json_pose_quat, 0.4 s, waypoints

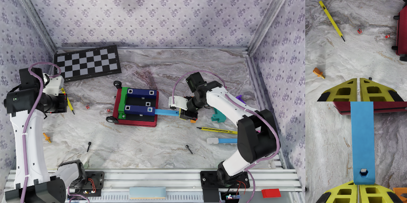R 265 -132 87, 3 40 -92, 99 -12 -3, 0. L 227 339 257, 47 0 -88, 2 -100 1, 0. Camera -170 -2 953, 50 0 -86, 0 -100 0
{"right": {"position": [0.265, -0.132, 0.087], "rotation": [0.143, -0.736, -0.646, -0.143], "gripper": 0.000}, "left": {"position": [0.227, 0.339, 0.257], "rotation": [0.000, 0.971, 0.010, 0.240], "gripper": 0.000}}

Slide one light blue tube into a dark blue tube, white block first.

{"right": {"position": [0.279, -0.116, 0.086], "rotation": [0.140, -0.741, -0.641, -0.147]}, "left": {"position": [0.226, 0.338, 0.256], "rotation": [-0.005, 0.971, 0.013, 0.240]}}
